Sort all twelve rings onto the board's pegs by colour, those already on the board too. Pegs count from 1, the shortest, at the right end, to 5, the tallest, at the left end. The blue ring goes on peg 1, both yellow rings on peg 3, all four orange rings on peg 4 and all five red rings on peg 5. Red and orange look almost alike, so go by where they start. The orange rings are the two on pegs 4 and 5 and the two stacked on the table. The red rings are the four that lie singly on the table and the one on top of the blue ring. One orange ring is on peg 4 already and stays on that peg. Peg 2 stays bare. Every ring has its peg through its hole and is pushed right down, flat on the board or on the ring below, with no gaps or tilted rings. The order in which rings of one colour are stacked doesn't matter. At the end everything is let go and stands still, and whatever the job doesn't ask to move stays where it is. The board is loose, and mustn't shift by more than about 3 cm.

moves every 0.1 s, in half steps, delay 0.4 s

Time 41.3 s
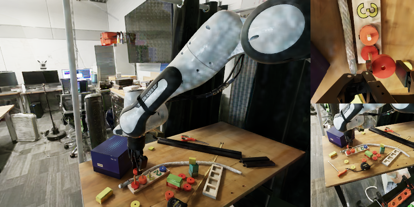C514 R476614398499600500556501417035e559488336

R486508517
R488508516
R491510514
R494510509
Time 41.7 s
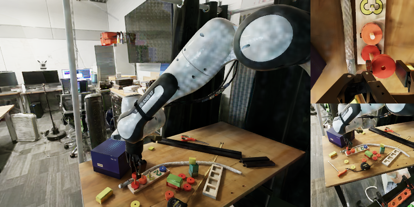C514 R475618398500600499560500420035e557490337

R499506506
hold
hold
R502496498
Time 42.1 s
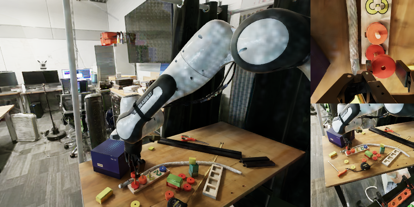C514 R474618400500600501561501421035e556491338

R503496497
R503498497
R503498497
R501498496
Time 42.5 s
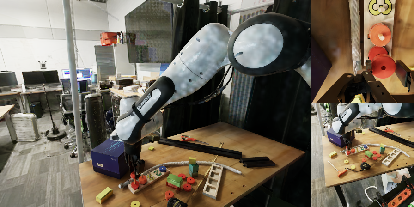C514 R474619401500600501561500421035e555493339

R503498497
R503498497
R503498497
R502498498
R502504498
R500510500
R498514500498500500490
R498516500
R498514502
R498512502
R496510501
R496510501
R496510501
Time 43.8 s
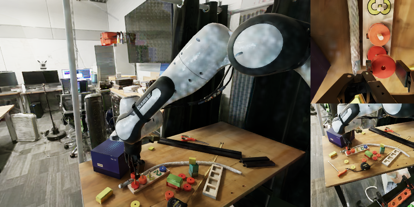C514 R474619400501600500561499421035e555493339

R496510501
R496510501
R496510501
R496510501
R496510501
R496510501
R496510501
R495502503
R495490505
R495484503
R498484502
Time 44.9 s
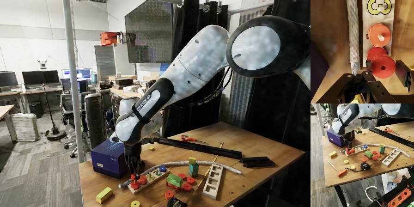C514 R474621400502600499561498421035e555494339

R502488498
R505490497
R505492497
R505494495
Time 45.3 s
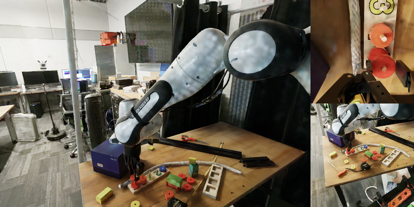C514 R473622401501600499561499421035e554495340

R507496495
R508500493
R507500495
R505502495
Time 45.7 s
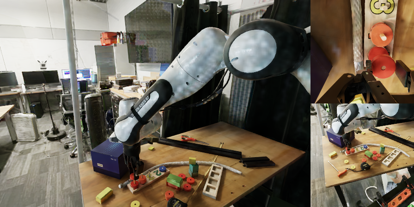C514 R472621401501600500561499421035e554495340

R503500497
R502500498
hold
hold
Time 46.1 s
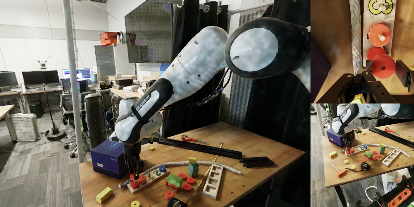C514 R473621401501600499561499421035e555494340

hold
hold
R500516500498500498490
R502530498
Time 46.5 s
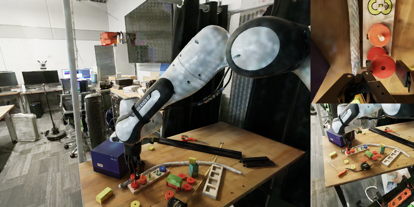C514 R473621400501600499561499421035e555494339

R503540497497500495490
R502550498
R500550500
R498548502
R495536503
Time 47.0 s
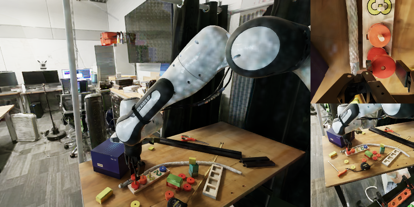C514 R474622400501600499561498421035e555494340

R493526505
R493518505
R491514506
R491512506
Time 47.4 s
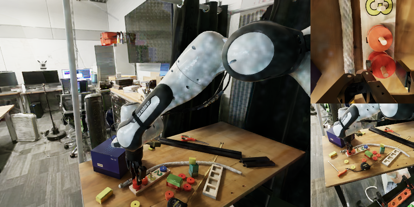C514 R476627399503600498561497421035e554496340

R491512506
R491512506
R491510506
R491506506
R493502505
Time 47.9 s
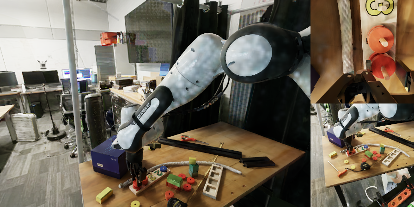C514 R476628399503600498561497421035e553497341

R495502503
hold
hold
hold
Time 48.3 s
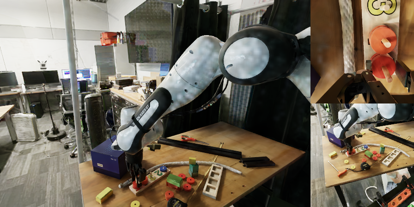C514 R475629400503600498561497421035e552497341

R503500497
R503500497
R503500497
R503500497
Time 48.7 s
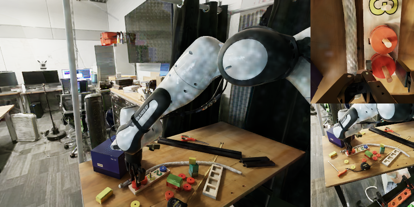C514 R474629400502600498561497421035e552498341

R503500497
R503500497
R503500497498500498517
R503502497498500498517
R502502498498500500522
R500498502500500500514
R499476506502500500517
R499456506502500500511
R500424502502500500509
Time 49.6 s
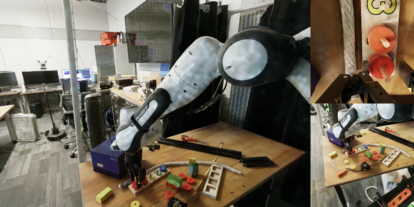C514 R475630399503600497561496421051e552498341

R504396499
R509396457
R515410417503498503500
R519460383
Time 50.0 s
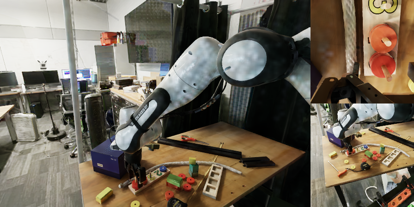C514 R474628400503600497561496421069e553497341

R527502365
R526544389506500501500
R523570421507502504500
R521572459509502504500
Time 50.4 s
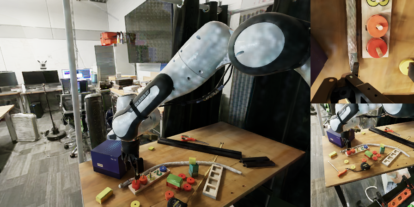C514 R472617395502600497562496422069e555492338

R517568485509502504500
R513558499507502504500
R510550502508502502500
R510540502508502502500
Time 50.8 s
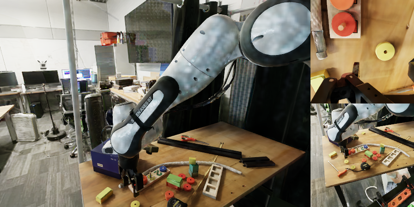C514 R473624378502600496563496423069e555489333

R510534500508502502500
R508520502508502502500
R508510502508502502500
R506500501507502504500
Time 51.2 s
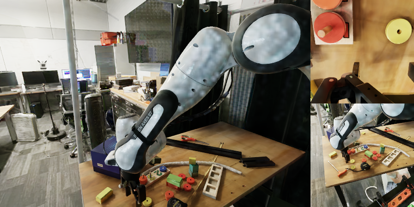C514 R474632377501600497563497423069e553492334

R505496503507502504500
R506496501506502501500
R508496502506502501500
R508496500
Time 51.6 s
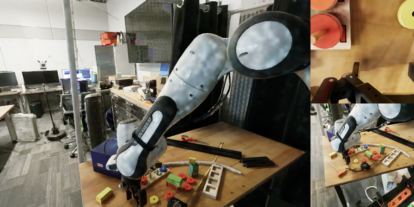C514 R475636377501600497563497423069e552494335

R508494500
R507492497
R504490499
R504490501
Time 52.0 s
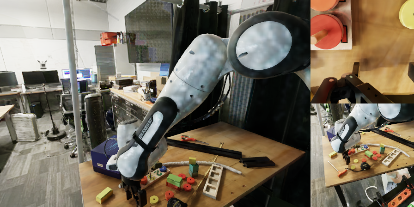C514 R475636377501600498563498422069e552494335

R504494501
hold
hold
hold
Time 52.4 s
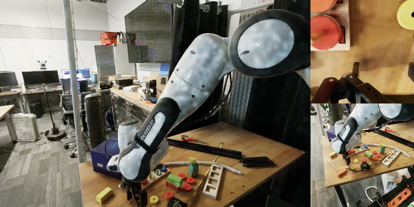C514 R475636377500600500562500422069e552493334

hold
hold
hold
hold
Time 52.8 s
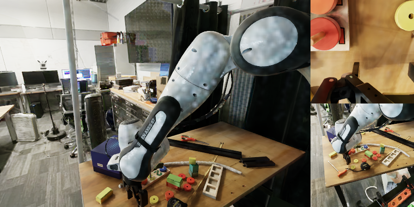C514 R476635377500600500562500422069e553492334

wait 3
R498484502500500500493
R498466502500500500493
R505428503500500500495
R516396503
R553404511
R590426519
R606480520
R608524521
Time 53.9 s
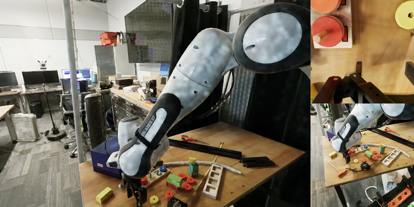C514 R475631378500600500562501422061e554490333

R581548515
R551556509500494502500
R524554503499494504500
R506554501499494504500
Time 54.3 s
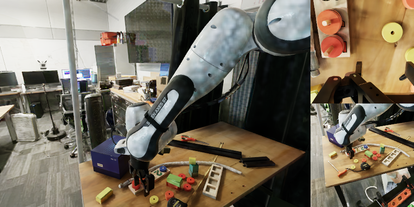C514 R485622381501600501561500421061e562483331

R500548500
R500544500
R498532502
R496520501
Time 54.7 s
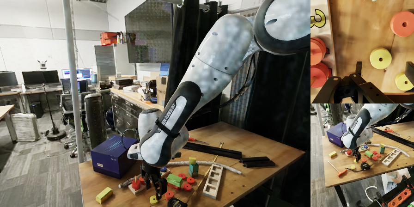C514 R494629382502600500562499421061e563484333

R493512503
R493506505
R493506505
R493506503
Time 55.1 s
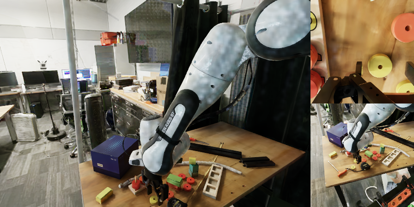C514 R495634382502600500562499422061e561486334

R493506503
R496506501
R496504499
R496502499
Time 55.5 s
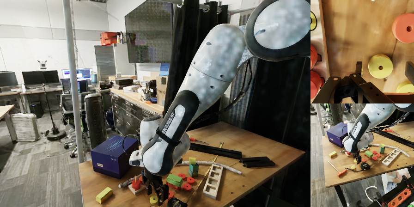C514 R495635382501600501563500422061e560486335

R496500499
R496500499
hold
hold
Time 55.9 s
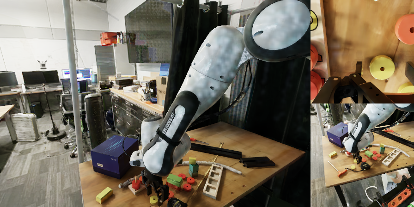C514 R495635382500600500563500423061e561486335

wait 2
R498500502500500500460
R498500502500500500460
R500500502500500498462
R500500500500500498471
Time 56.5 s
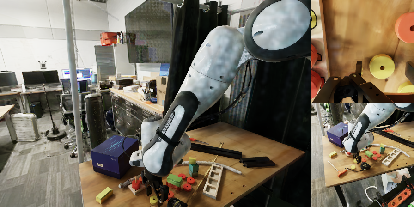C514 R495635382500600500563500423061e561486335

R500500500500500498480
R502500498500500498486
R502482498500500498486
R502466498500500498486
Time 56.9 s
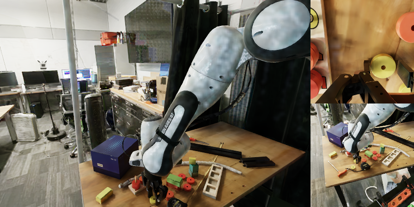C514 R494635382500600500563500423038e560487336

R501434516
R501406535
R500394567
R500396594
R503422611
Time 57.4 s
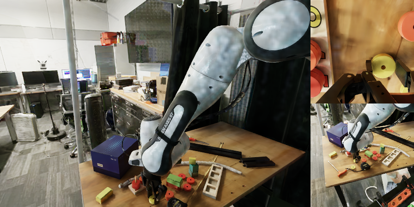C514 R493634383500600500563500423035e561486335

R501448619
R498482606
R493510592
R491534563
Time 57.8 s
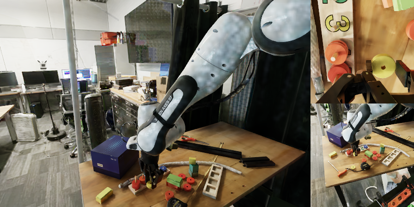C514 R491622393499600501563501422035e564484335

R491546541
R493542521
R496532511
R496516509
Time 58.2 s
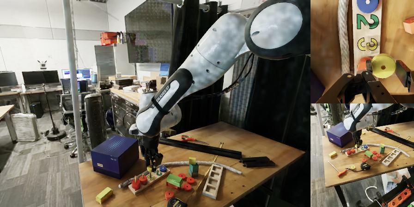C514 R491617408499600501563501422035e565486340

R498504508
R498498508
R499496506
R501496506
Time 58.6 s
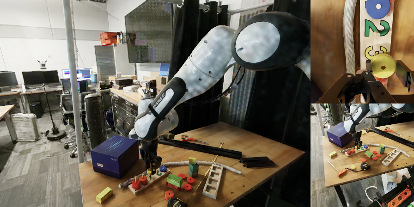C514 R491624411501600500563499422035e561491344

R501496504
R501498504
hold
hold
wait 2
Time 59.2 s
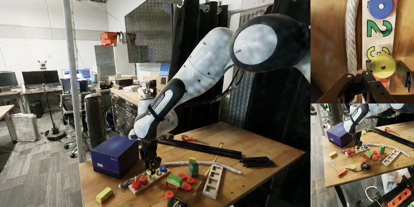C514 R490624412501600500563500423035e561492344

hold
R498504500
R498510502
R496516501498500500490
R495516503
R495512503
R496510501
R498508500
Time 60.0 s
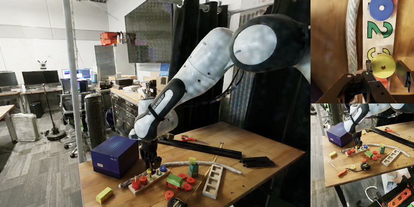C514 R490625412501600500563500423035e561492344

R498504500
hold
hold
hold
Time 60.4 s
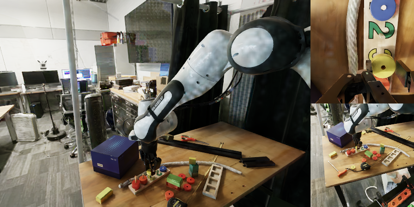C514 R490626413501600500563499423035e560493345

hold
R500514498498500498490
R500528498
R502536498497500497490
R502538498
R500526502
R498514502
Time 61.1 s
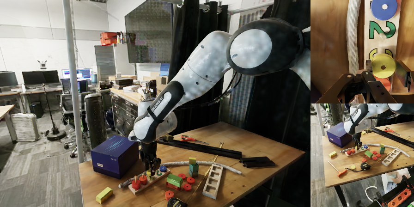C514 R490627413501600499563499423035e560494346

R497506503
R498502502
hold
hold
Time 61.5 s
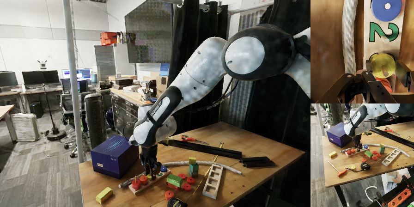C514 R490632412502600498563497423035e558496347

R498502502500500500517
R498502502500500500517
R500502500500500500522
R500502500500500500514
R500480500500500500517
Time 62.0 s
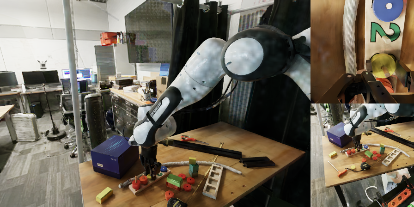C514 R490632412502600498563497423035e558497347

R500460500500500500511
R503424497500498500509
R510394490498494498500
R533378458498484498500
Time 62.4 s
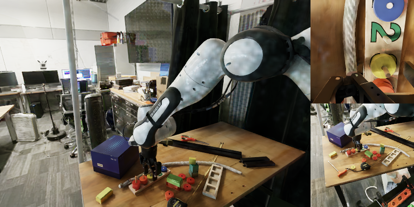C514 R490632412502600498563497423059e558497347

R558376430500474498500
R585404397500468498500
R609432374500464498500
R618478368501464496500
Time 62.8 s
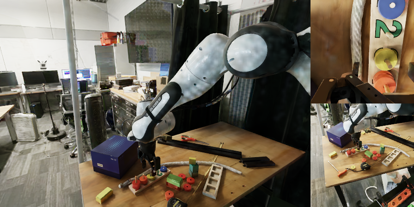C514 R488625414501600498565498424069e560494346

R617510372504462499500
R600546396506466499500
R582568421506468499500
R559570451506472499500
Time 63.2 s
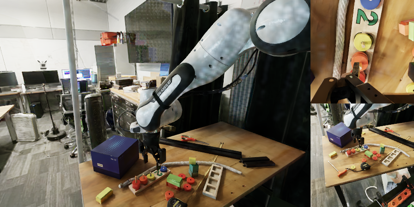C514 R494613403500600497575498434069e568483338

R540566474504476501500
R525556487504484501500
R520552494504492499500
R518544494
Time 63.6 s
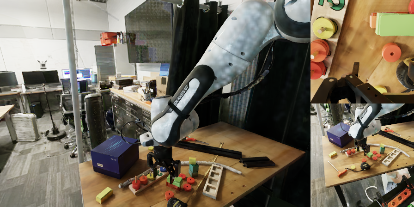C514 R506621388500600498586499449069e573478333

R518538492
R518524494
R515512495
R515502497
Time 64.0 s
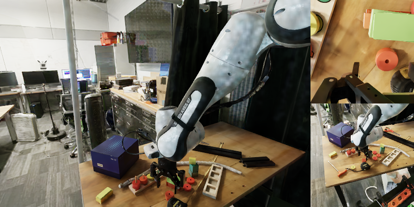C514 R508630386500600499589500454069e571480336

R513498497
R513498497
R513498497
R513496497
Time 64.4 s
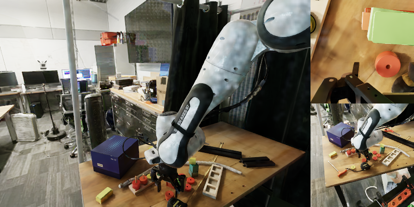C514 R508633386500600499589500454069e569482337

R513496497
R511494498
R506492499
R504490499
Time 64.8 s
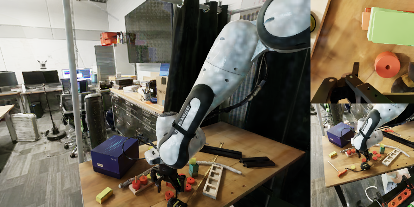C514 R509633386500600500590500456069e569482337

R500492500
R500496498
hold
hold
